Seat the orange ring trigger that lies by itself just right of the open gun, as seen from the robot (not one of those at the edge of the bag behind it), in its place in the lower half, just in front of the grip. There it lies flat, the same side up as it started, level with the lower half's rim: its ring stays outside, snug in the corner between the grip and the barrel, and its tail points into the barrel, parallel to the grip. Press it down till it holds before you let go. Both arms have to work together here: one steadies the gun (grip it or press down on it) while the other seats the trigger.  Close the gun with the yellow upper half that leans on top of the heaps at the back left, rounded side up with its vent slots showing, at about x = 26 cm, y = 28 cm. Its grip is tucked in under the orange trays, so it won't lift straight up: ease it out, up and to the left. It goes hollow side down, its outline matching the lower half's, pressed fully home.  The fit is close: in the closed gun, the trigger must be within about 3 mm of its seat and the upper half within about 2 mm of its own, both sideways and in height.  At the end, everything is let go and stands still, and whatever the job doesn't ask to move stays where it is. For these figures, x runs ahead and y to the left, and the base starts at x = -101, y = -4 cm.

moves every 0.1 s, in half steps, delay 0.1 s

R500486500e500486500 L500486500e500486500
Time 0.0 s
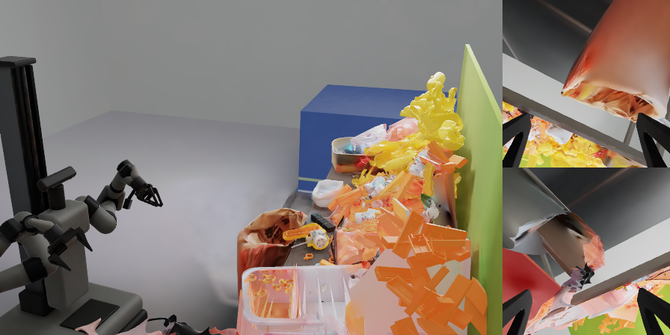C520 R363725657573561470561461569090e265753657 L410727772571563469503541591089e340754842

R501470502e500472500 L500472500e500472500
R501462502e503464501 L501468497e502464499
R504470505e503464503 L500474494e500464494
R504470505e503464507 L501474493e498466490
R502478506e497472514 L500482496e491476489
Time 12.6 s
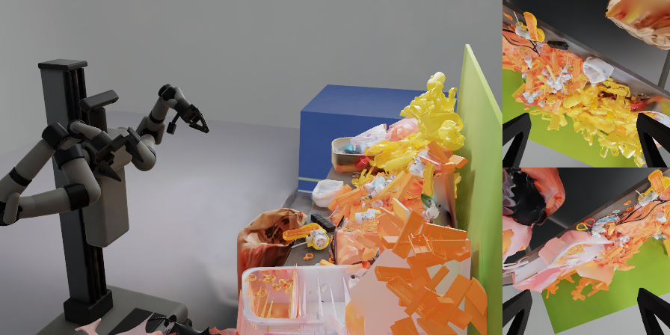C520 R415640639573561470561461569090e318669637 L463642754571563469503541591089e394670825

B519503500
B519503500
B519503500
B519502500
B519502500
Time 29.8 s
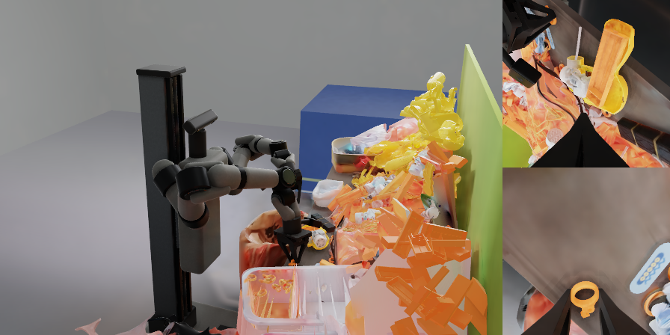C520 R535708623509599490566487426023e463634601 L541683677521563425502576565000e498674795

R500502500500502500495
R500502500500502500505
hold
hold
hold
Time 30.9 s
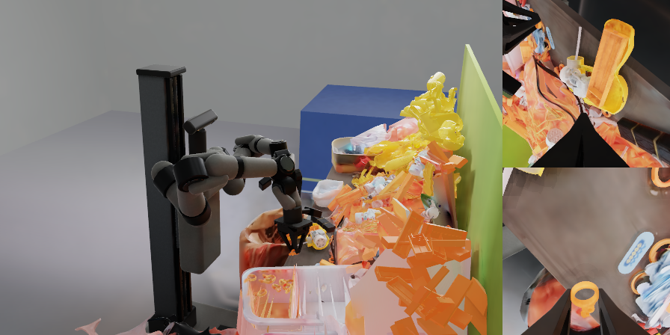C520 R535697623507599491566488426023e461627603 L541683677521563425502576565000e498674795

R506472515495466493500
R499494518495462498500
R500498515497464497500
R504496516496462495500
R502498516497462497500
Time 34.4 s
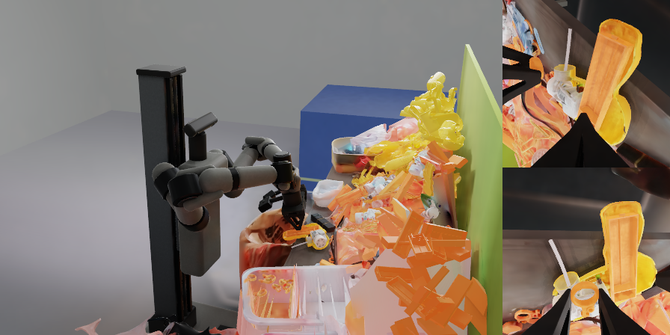C520 R541693652522596517511481598023e460639599 L545696668521563425501576565000e507672791

R502504516497472499500 L501524491
R503504518497466497500 L502524499
R505514517498476496500 L503522501e500518500
R499522513500490500500 L503514501
R499522509501496502500 L502510499
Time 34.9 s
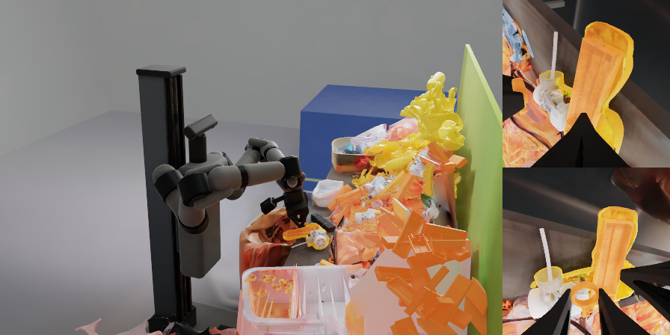C520 R542694655520596519491483598023e465640601 L546700667521563425502576565000e510674790

R502514510500494500500 L500510500
R502514510 L500510500
R501516508499496498500 L500512500
R501510508 L501510502
R500506504e503496501 L501508502
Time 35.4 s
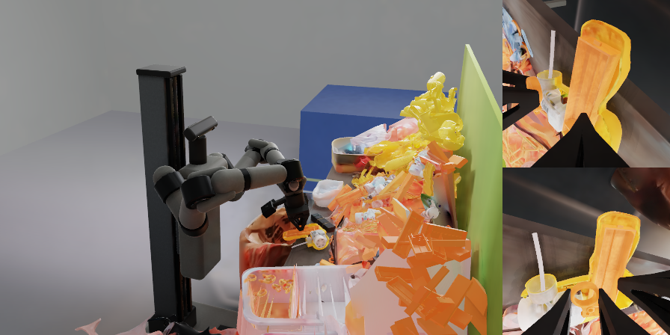C520 R542696657520596519488483598023e466641602 L546701667521562425502577564000e510675790

R499504503 L501508502
R498504501 L501508502
L501508502
L499508503
L499508503
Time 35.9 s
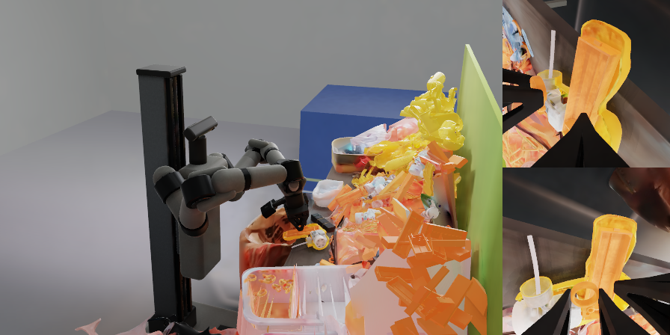C520 R542696657519596520487482598023e467641602 L546701667521562424502577564000e510675790

L501508502
L498508501
L498508501
L499508503
L499508503
L499506503
R503508497499500498500 L498510501
R507514495497502497500 L498512501
R505516496496502495500 L501512502
R501514497 L499512503
R500514500 L499512503
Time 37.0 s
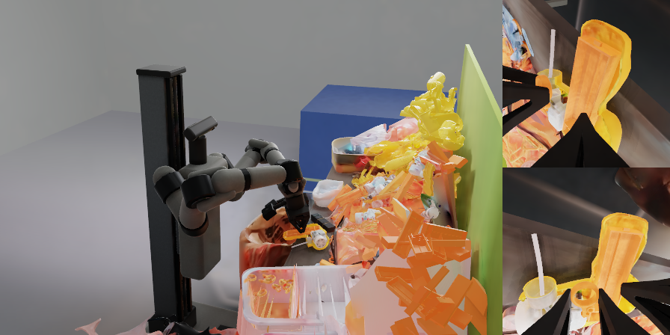C520 R543699656522596517488486598023e467641602 L547701667522562424503577564000e510675790

R503514501 L499512503
R503514501 L496512502
R499510503e501496502 L497512503
R500504504e499494503 L497512503
L496512502
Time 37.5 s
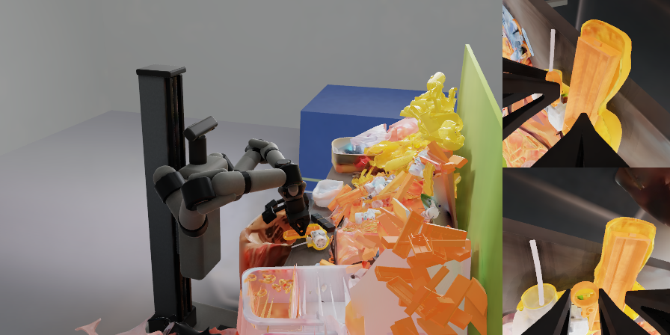C520 R543701656522596517488485598023e467642602 L547701667522562424503577564000e510675790

L496512502
L497512503
L497512503
L497512503
L496512502
L496512502
L499512503
L497512503
L496512502
L496512502
R500504500500504500500 L498512501
R500506500500508500500 L496512502
R503508501 L496512502
R500514500 L496512502
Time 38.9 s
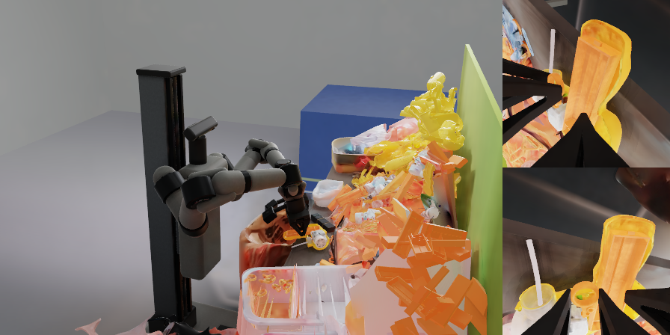C520 R544701657523596517490485598023e467642602 L547701667522562424503577564000e510675790

R503518497 L496512502
R501520497 L496512502
R500522500 L496512502
R503522501 L496512502
R501516502e503496503 L496512502
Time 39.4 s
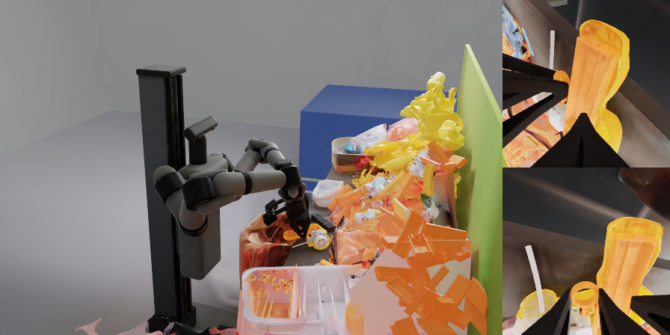C520 R544703656523596516491486599023e467642602 L547701667522562424503577564000e510675790

R502512499e501494502 L496512502
R500508500 L496512502
R500508500 L496512502
R500510500 L496512502
R500510500 L496512502
R500508500 L496512502
R500508500 L496512502
R500506500 L496512502
R500506500 L496512502
R500506500 L496512502
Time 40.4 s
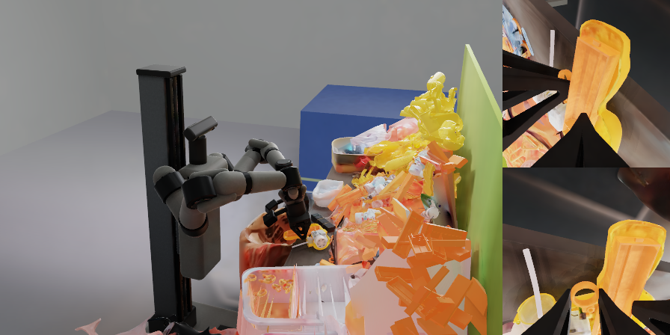C520 R544704656523596516491486599023e467641602 L547701667522562424503577564000e510675790

R500506500 L496512500
R500506500 L496512500
R500506500 L494512500
R500506500 L494512500
R500506500 L494512500
R500506500 L494512500
R500506500 L494512500
R500504500500500500514 L494508500
R500502500500500500511 L494506500
R498502501500500500507 L494506500
R496502502 L494506500
R494494502 L494506500
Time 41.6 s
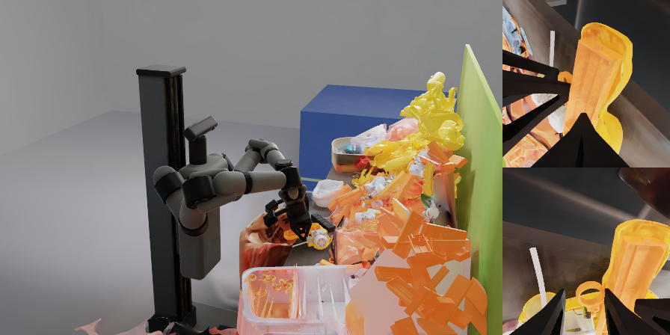C520 R545704656524596516491486599033e467641602 L547701667522562425503577564000e510675790

R492488501 L496506500
R492490501 L496504500
R494488500 L496504500
R495486498 L496504500
R492482497 L497504499
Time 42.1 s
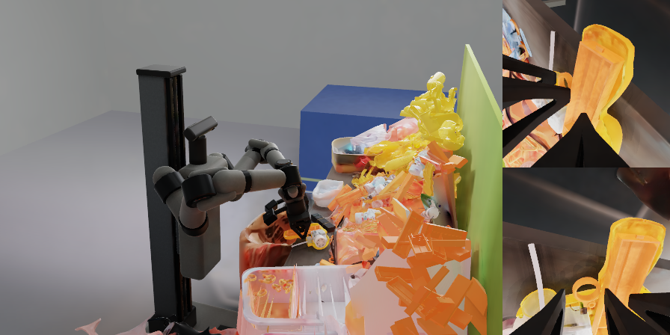C520 R544702657524596516492485599033e467640602 L546701667522562425503577564000e510675790

R492482497
R494482496
R494490496
R497494497
R497496497
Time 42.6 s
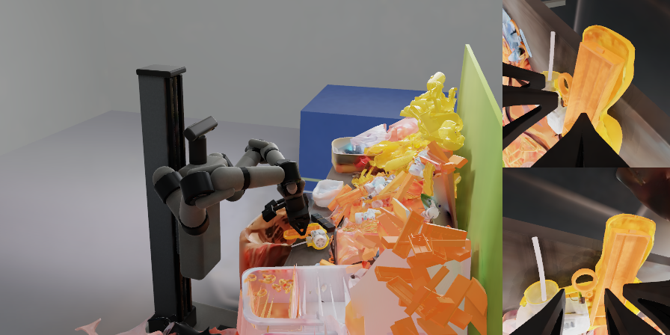C520 R544699657524596516491486599033e466639602 L546701667521562425503576564000e510675790

R497496497
R497496497
R497496497
hold
hold
hold
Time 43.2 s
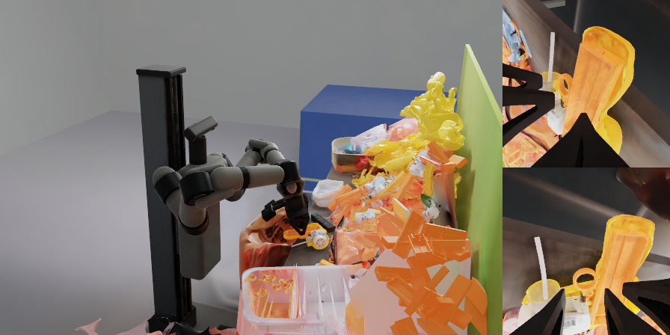C520 R543699657523596516491486599033e465638602 L546701667521563425503576564000e510674790

hold
R490466487 L496482500
R480432474 L490460498
R492436471512502502495 L490434506
R503464475519504505495 L496418517498498494500
R501490478522504510500 L499418522496498495500
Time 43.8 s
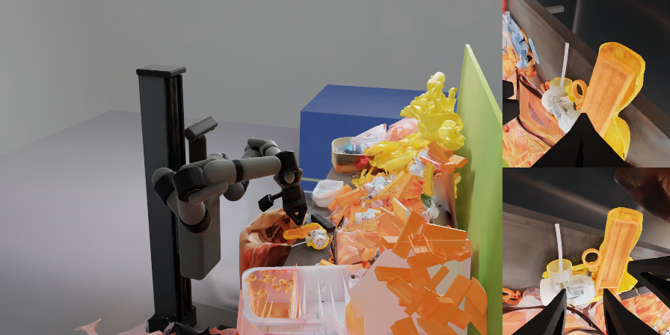C520 R541687651522595521492481598028e461636602 L541694668519565426501575566000e508674790

R499492481528502514494 L512420528489490500514
R501488478532504515495 L524422536484484502508
R502498484522504510500 L527442528487486499506
R499500487520502511495 L538448528482480503508
R499494483528502514495 L546446533478474509510
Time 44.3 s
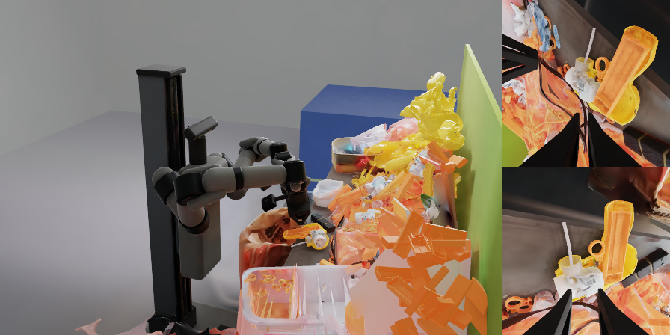C520 R540684646513591540497461592020e463639600 L542682673521561424493579561010e502676793

R507490469533506517492 L559438542472468510517
R502494473534504518495 L560438544472468510512
R501492478533504517494 L555440544472468510517
R503490477533504517500 L558436545471468508512
R503490475533504517495 L556438546472470510517
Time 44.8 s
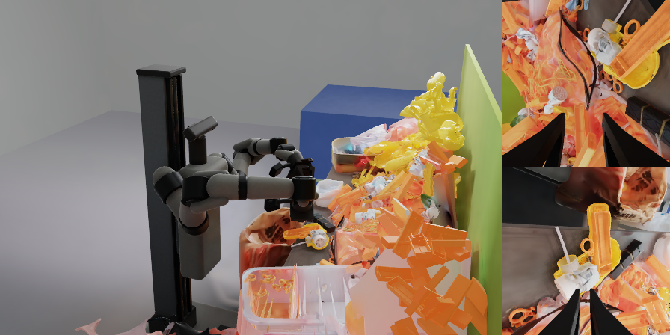C520 R541680639504576564507435576005e467640601 L554672683535549420470587540037e496680795

R502490473531502517500 L556434546470468512512
R500482485520500511500e524456527 L559430547472468510517
R501480491511498506500e514470518 L554432547473468507512
R501492497 L555432549471468508517e504508500
L554436547471468508511e508504499
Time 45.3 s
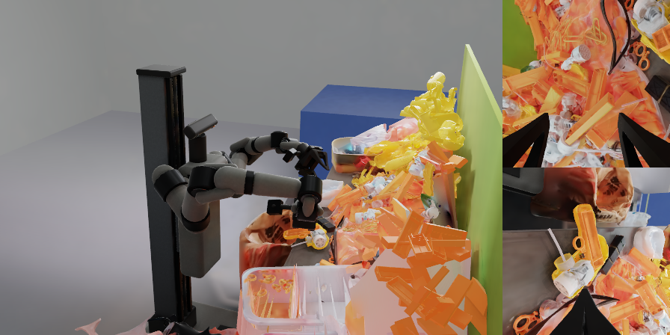C520 R541679635501567574513426566000e471635604 L567662693548539422450586512063e494680796

L553434545472468505513
L553440543474470505508
L559450542473470507505
L558456541473470509500
L559464538475470508500
